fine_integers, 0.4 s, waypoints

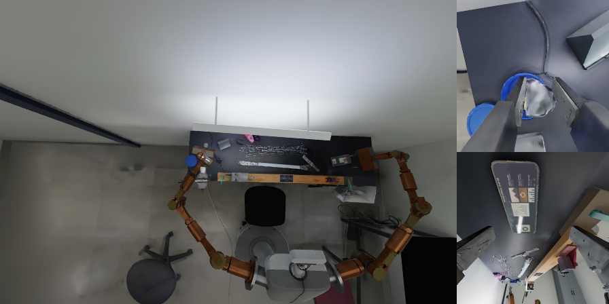R 628 -571 109, -8 32 -94, -98 -21 2, 84. L 691 539 85, 32 -5 -95, -17 -99 0, 26. Camera 456 387 1507, 15 -1 -99, 3 -100 2
62780,-57118,10882,-22614,18408,3984,8400,69068,53915,8474,30661,-2569,5067,2631

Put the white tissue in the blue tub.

62766,-57161,10617,-22660,18531,4022,8400,68925,56970,8062,30861,-2175,4798,1550
